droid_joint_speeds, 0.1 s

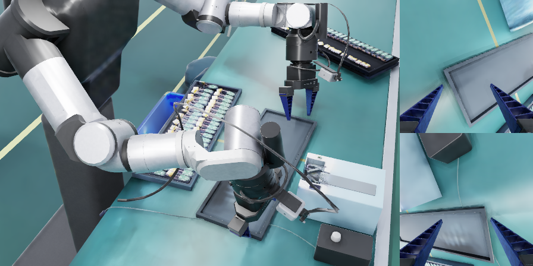R joints -56 -28 9 -63 -49 92 -56, 507 -171 42, 20 29 -94, -28 -90 -34, 103. L joints -52 39 -7 -55 62 86 112, 511 249 40, 22 -42 -88, -43 -85 30, 103. Camera 619 -866 819, -28 74 -62, 94 35 0

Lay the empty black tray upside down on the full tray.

[0.02, 0.03, 0.02, 0.05, 0.02, -0.08, -0.04, 0.00, 0.01, -0.02, 0.00, 0.05, -0.01, -0.06, 0.04, 0.00]
